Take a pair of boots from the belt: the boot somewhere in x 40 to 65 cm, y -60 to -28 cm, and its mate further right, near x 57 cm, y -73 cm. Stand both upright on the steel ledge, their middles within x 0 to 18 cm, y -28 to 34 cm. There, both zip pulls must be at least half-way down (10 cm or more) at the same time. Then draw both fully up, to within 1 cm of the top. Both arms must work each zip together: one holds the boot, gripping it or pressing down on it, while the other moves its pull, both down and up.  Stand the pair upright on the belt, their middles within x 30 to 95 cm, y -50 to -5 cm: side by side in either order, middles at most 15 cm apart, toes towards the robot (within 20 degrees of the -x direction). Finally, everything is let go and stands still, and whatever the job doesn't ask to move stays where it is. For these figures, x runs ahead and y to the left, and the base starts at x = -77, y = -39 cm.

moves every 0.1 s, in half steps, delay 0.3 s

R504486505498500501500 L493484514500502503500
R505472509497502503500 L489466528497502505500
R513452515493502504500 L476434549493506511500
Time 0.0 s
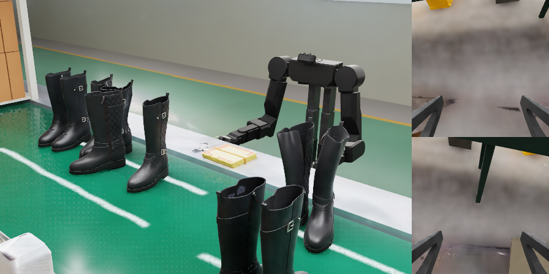C520 R511742808438552441425484564100e583719902 L619745719454556431423514562099e698719805

R520438517491502505500 L465422577493508514500
R524420522487504506500 L448412594493512519500
R525406520482504507500 L438404594491512521500
R528398518481504508500 L430402588490512519500
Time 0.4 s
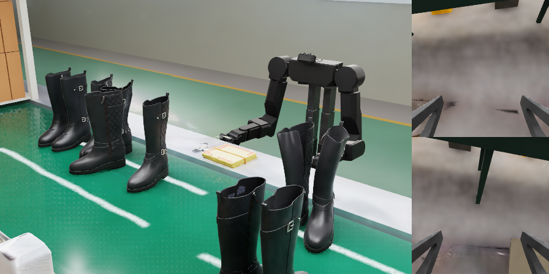C520 R514734810437549440426485566100e586719904 L615734727450551430424513564099e697720809

R528396518481506508500 L422406587493512519500
R526394515479506510500 L415414583493512519500
R524392513479506510500 L409416578491512521500
R523394512481506511500 L405418573493512519500
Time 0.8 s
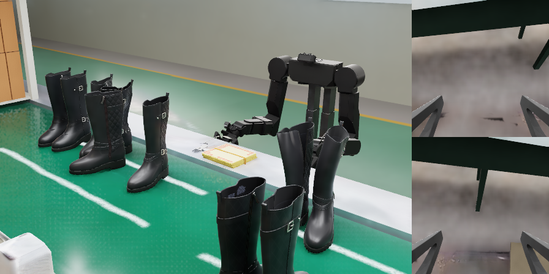C520 R518719813433541438429489569100e590720906 L603719740441542431427510568099e693722816

R522394510481506511500 L401410569493512522500e434498488
R522402510481506508500 L398404566491510523500e433496473
R519402507481506511500 L398408568487514519500
R517412504482506510500 L407422566493512516500
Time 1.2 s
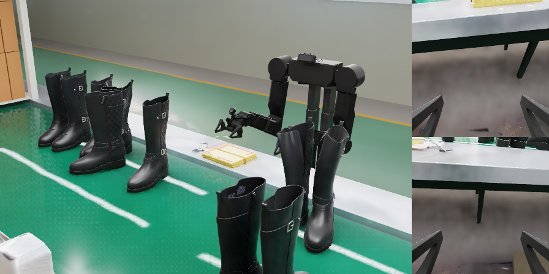C520 R523701814429530436431494573100e594721904 L587706755433532433431504572099e681723820

R513418500484504509500 L411432562496512517500
R510428499487502509500 L428448548496510514500e448486460
R510438499488502508500 L441460539496506508500e461486444
R506454500492502506500 L453470532493508504500
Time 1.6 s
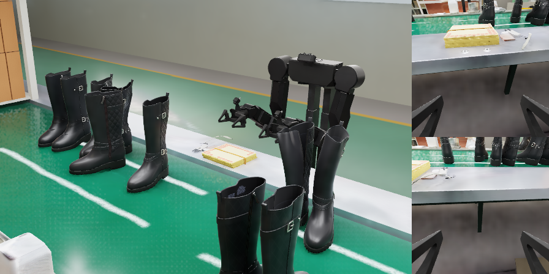C520 R526686816426520436435499576100e596722900 L568688768425518436435500576099e668721816

R506462498494502505500 L473488515496504501500
R503474500495502504500 L485500507e494494474
R503480497 L493498504e497494471
R500484497e489498499 L493494504
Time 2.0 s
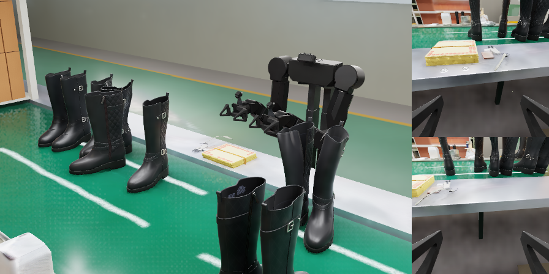C520 R527680816424517437436500577100e596722898 L561683773423514438437499578099e661719812

R500484497e489498499 L500504494
R500484497 L500506497
R496484501 L500504497
R497488503 L500504497
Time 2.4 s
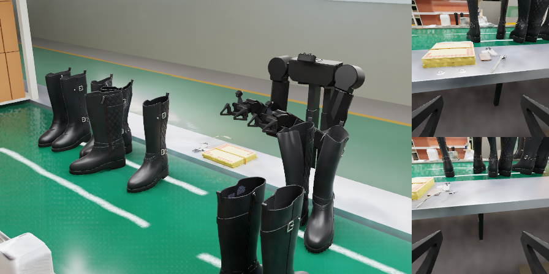C520 R528680815424516437436501577100e596722897 L559682774422513439438499579099e660718810

R497492503
R497496503
R498498501
hold
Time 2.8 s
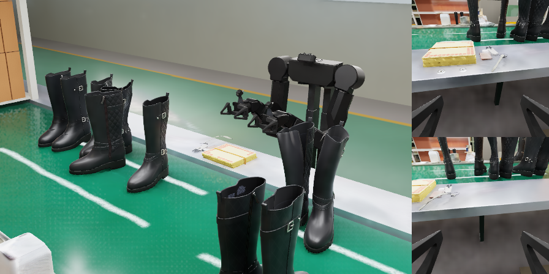C520 R528679815424515437436501577100e595722896 L560683773422513439438500579099e661719810

R500486500e498486501 L500486500e499486498
R498472501e498472501 L500472500e500472500
R498458501e500458503 L500458500e500458500
R500446500e500446503 L500446500e500446500
R500438500e501438502 L500436500e500438500
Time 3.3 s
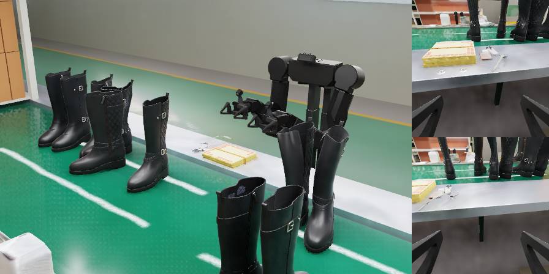C520 R528678815424515437436501577100e595721897 L560682773422513439438500579099e661718810

R500430500e501430502 L500430500e500430500
R500422500e501422502 L500420500e500422500
R500420500e505416506 L501414502e503416503
R500422500e510408512 L500410503e505410506
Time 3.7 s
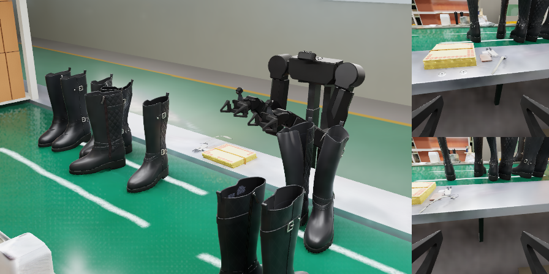C520 R528674815424516437436501577100e594719896 L560679773422514439438500579099e660715809

R500422500e514400517 L503406503e508402509
R500420500e520392520 L503406503e513396510
R500420500e525386526 L503404503e516390513
R500422500e532378531 L503404503e520384514
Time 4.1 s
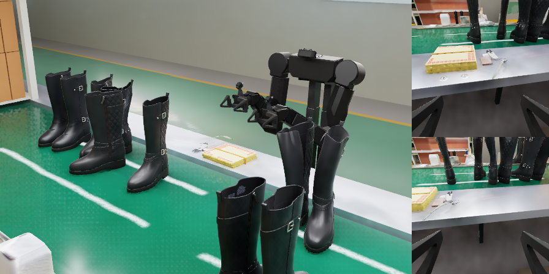C520 R527667815424515437436501577100e591715894 L559674772422516439438501579099e659711808

R500422500e537372537 L503404503e524378519
R500436500e543380542 L501416504500500506500e527386522
R500450500e547386546 L501430504501500507500e531392524
R501450502e550378549 L503426503e532386525
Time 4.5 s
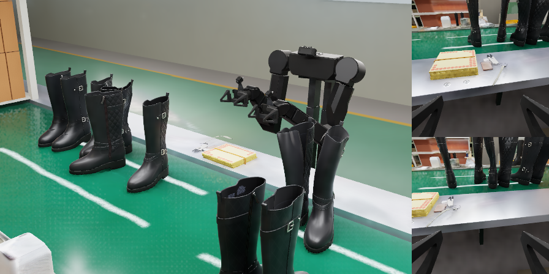C520 R527660815424515437436501577100e589712891 L560668772422516439438502579099e658708806

R500458500e549384548 L504436505e532392525
R500448500e549376548 L504428505e532384525
R500454500e549382548 L502434506e532388525
R501446502e550374549 L503426503e532382525
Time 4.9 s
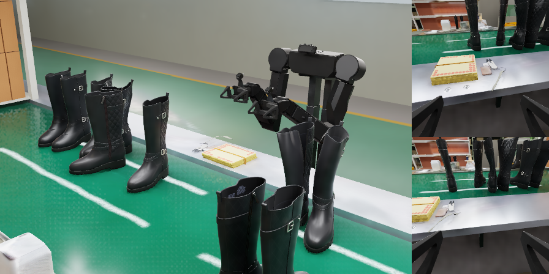C520 R527656815424513437436501577100e588709891 L559664772422515439439503579099e657704806

R503452500e550380549 L503432503e532388525
R500458500e550386549 L503436503e532394525
R502450499e551378548 L502430506e532386525
R502458499e550384547 L502438506e531390524
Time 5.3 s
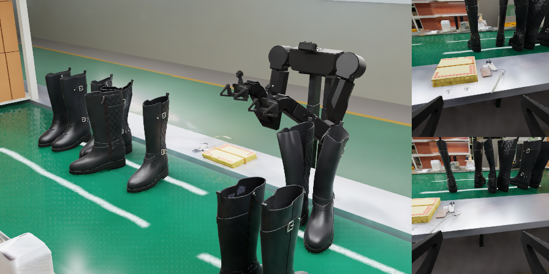C520 R527653815424514437436501577100e588706891 L559661772422515439439503579099e657701806

R500450500e550376547 L502428506e532384525
R502456499e551382548 L503436503e532390525
R502448499e551374548 L503426503e532382525
R502454499e551380548 L504432505e532386525
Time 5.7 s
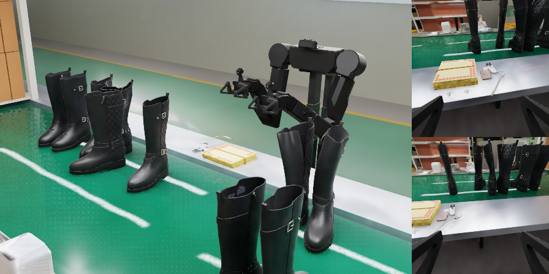C520 R527650815424514437436501577100e588703891 L559658772422515439439503579099e657698806

R500458500e551386548 L502438506e532394525
R502452499e551378548 L501430504e532386525
R502458499e550384547 L503438503e532390525
R502450499e550376547 L503430503e532384525
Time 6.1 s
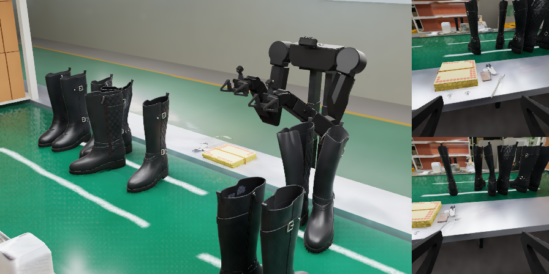C520 R527646815424513437436501577100e588700891 L559654772422514439439502579099e657695806

R502456499e551382548 L502436506e532390525
R502448499e551374548 L502426506e532382525
R502454499e551380548 L501434504e532388525
R502458499e551388548 L503438503e532394525
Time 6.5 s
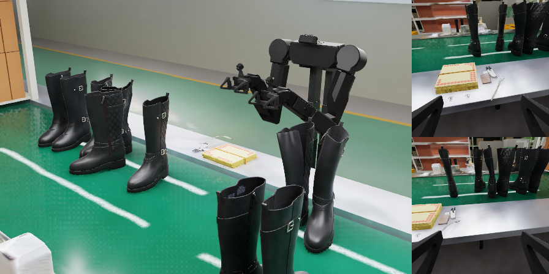C520 R527643815424514437436501577100e588696891 L559651772422515439439502579099e657692806

R502452499e551380548 L501430504e532386525
R502458499e550384547 L502440506e532390525
R502450499e550376547 L502430506e532384525
R502456499e550382547 L503436503e532390525
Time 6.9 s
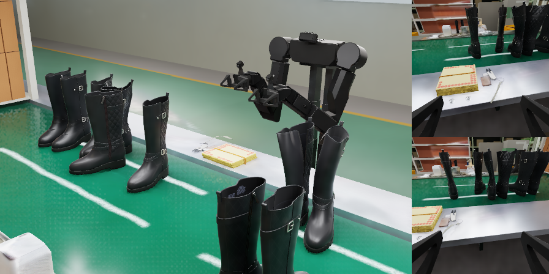C520 R527640815424513437436501577100e588694891 L559648772422514439439502579099e657689806

R502448499e551374548 L503426503e532382525
R502454499e551380548 L503434503e532388525
R502458499e551388548 L501438504e532394525
R502452499e551380548 L502430506e532386525
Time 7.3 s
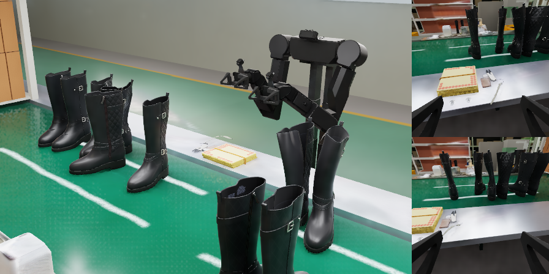C520 R527637815424514437436501577100e588690891 L559645772422515439439502579099e657686806

R502458499e550384547 L502440506e532390525
R502450499e550376547 L501430504e532384525
R502456499e550382547 L503436503e532390525
R502454499e551382548 L503434503e532388525
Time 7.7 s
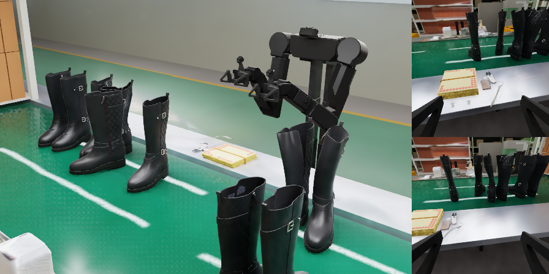C520 R527634815424513437436501577100e588688891 L559643772422515439439502579099e657683806

R502462499e551388548 L501442504e532394525
R502468499e550394547 L502448506e532400525
R502474499e550400547 L502456506e532406525
R503482500505498496500e549406545 L503458503e529412522
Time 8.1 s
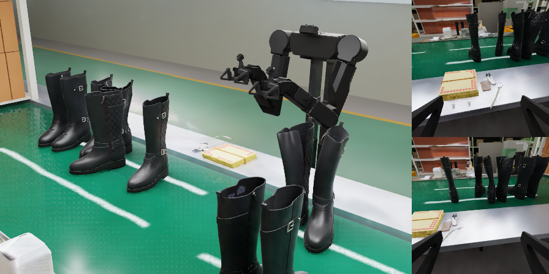C520 R527631815424513437436501577100e588685891 L559639772422514439439502579099e657680806

R502484499503498495500e545412541 L503468503e529418522
R502484499503500495500e541416536 L504474505e528424524
R499482498e534422531 L503474503e527428519
R500478497e528426526 L501466502e522430513
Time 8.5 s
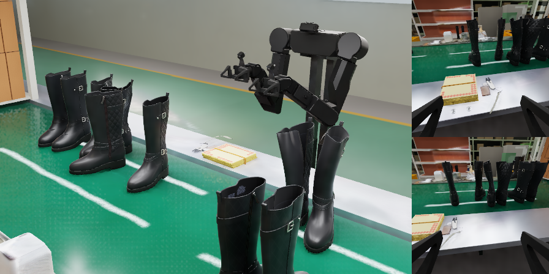C520 R528629816424511436436500576100e590682893 L559636772422512439439501579099e658678807

R499472498e524432522 L500464500e518434509
R500468500e520436517 L500466500e515440508
R502468499e517442514 L502468499e514446507
R503470497e513448510 L500468500e510450505
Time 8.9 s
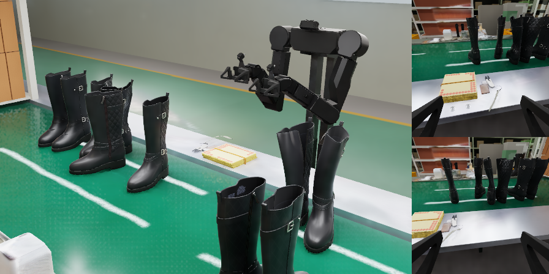C520 R528631816424513437436500577100e592679895 L559637773422513439439500579099e659675808

R502468499e510454505 L500466500e507454502
R502464499e506460500 L500466500e503460500
R502468499e504464502 L502470499e503466500
R502474499e504470502 L502474499e503472500
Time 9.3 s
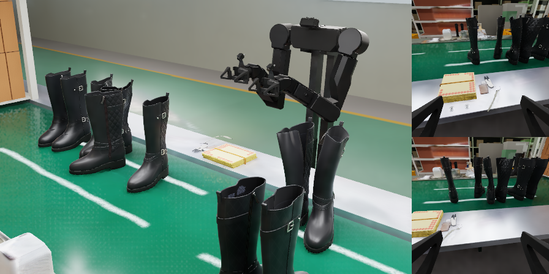C520 R527631816424513437436500577100e593676897 L559636773422513439439500579099e660672809

R502480499e504476502 L502480499e503478500
R502486499 L502486499
R502492499 L502492499
hold
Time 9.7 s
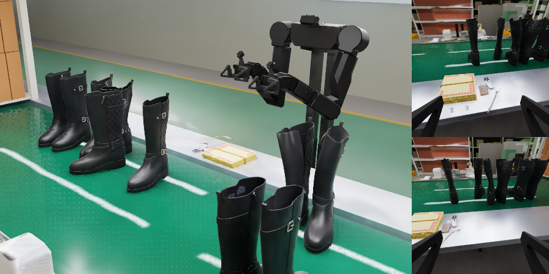C520 R527628816424513437436500577100e594674897 L559633773422513439439500579099e660670809

hold
hold
B505500499
B510500499
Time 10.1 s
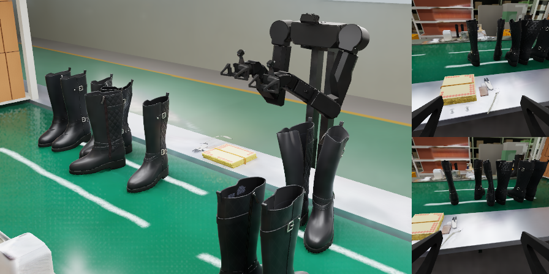C520 R527627816424513437436500577100e593672896 L559632773422513439439500579099e660669809

B515500499
B519500499
B520500500
B520500499
B520500499
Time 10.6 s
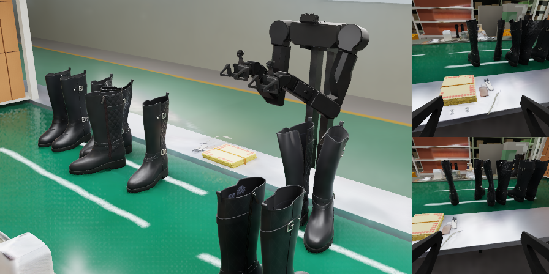C520 R526627814424513437436500577100e592672895 L558632772422513439439500579099e659669808

B520501499
B520501499
B521501499
B521501499
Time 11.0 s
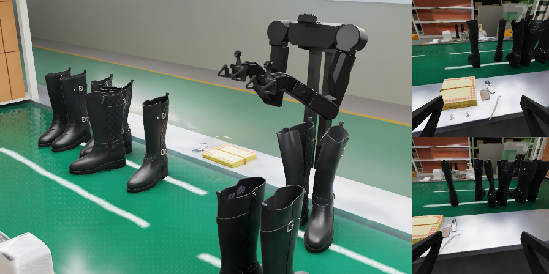C520 R523627810424513437436500577100e589672891 L554633768422513439439500579099e656669804

B521501499
B520501499
B520501499
B520501499
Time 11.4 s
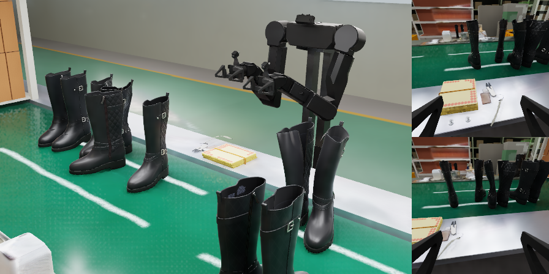C520 R519627807424513437436500577100e586672887 L551633764421513440439500579099e652669800

B520501499
B520501499
B520501498
B520501498
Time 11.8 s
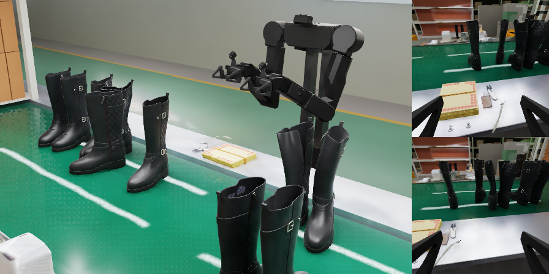C520 R516627802424513437436500577100e582672883 L547633760421513440439500579099e648669796

B520501499
B521501499
B521501499
B521502499
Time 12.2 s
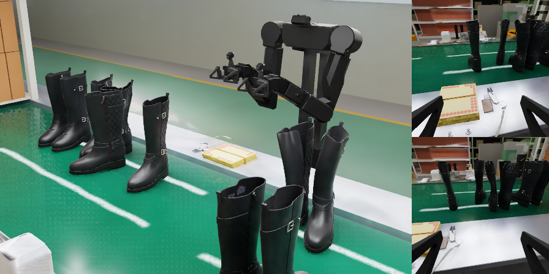C520 R512627799423513437437500577100e579672880 L544633757421513440439500580099e645669792

B520502499
B520502499
B520501499
B520501499
